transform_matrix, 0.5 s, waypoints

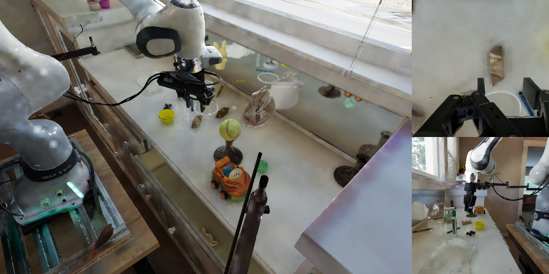R 451 -51 86, 11 7 -99, -46 89 2, 51. Camera 57 -613 587, 45 57 -69, 79 -62 0
matrix: -0.882 -0.460 0.106 0.451 -0.454 0.888 0.072 -0.051 -0.127 0.015 -0.992 0.086; gripper: 0.051

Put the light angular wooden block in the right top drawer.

matrix: -0.881 -0.461 0.108 0.457 -0.456 0.887 0.069 -0.045 -0.127 0.012 -0.992 0.016
